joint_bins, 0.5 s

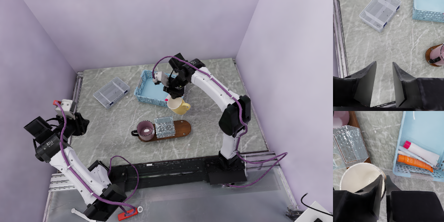R joints 30 107 104 -67 -21 -47, 332 -69 200, 10 48 -87, 99 -17 2, 8. L joints 43 44 55 -57 47 35, 207 347 260, 85 -21 -48, -23 -97 2, 34. Camera -148 -1 940, 47 -3 -88, -10 -100 -2

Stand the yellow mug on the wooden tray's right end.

110 117 96 119 71 57 0 128 128 128 128 128 128 98
